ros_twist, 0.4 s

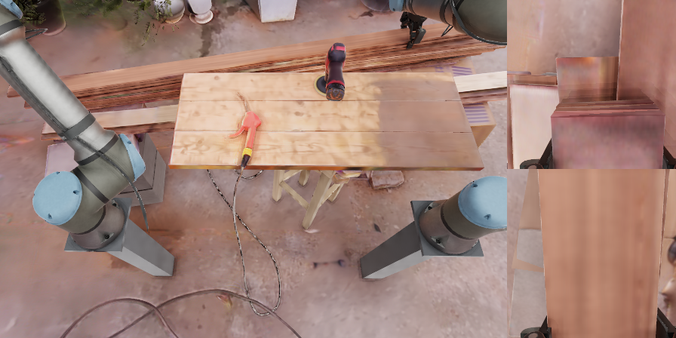R 792 -553 666, 0 0 -100, -98 -18 0, 76. L 521 864 663, 0 0 -100, 98 19 0, 76. Camera -267 23 1595, 45 3 -89, 2 -100 -2

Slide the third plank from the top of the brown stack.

right_twist: {linear: {x: -0.004, y: 0.001, z: 0.017}, angular: {x: 0.00, y: 0.00, z: 0.00}}
right_gripper: {position: 0.063}
left_twist: {linear: {x: -0.001, y: 0.000, z: 0.013}, angular: {x: 0.00, y: 0.00, z: 0.00}}
left_gripper: {position: 0.064}
